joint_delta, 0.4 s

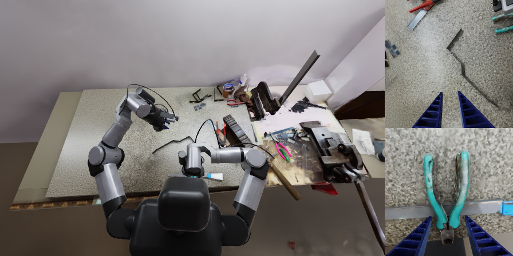R joints -98 -47 74 -118 -97 85 5, 260 -49 22, 0 0 -100, -2 -100 0, 55. L joints -94 53 -42 -67 96 96 148, 493 106 199, 14 -42 -90, -97 12 -21, 26. Camera 18 -48 1046, 48 2 -87, 5 -100 1

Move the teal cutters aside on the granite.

R502502502500503498501495 L500500500500500500500499
